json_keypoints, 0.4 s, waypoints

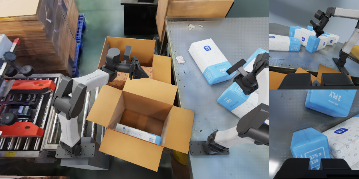R 241 -536 489, 22 -19 -96, 51 -82 28, 0. L 338 -27 507, -14 -99 -6, -94 11 31, 0. Camera -122 46 1212, 48 -1 -88, -2 -100 0
{"right": {"points": [214.0, -513.5, 603.5, 235.7, -527.8, 485.9, 245.8, -544.1, 491.4]}, "left": {"points": [354.4, 91.9, 514.3, 328.7, -25.6, 510.5, 347.6, -27.9, 504.4]}}

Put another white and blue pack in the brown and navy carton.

{"right": {"points": [228.5, -450.8, 578.9, 242.4, -442.8, 459.6, 256.2, -457.1, 461.9]}}
